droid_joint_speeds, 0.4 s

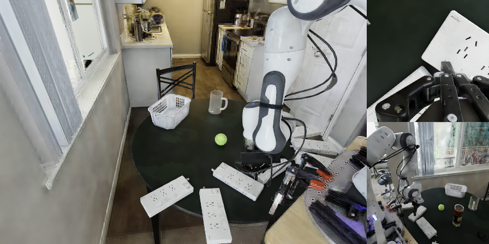R joints 8 55 -2 -137 -6 178 60, 330 33 61, -23 -6 -97, 70 68 -21, 0. Camera 56 644 738, 66 -51 -55, -60 -80 1

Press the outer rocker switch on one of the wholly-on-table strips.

[-0.03, 0.01, 0.03, 0.01, 0.02, 0.01, 0.01, 1.00]
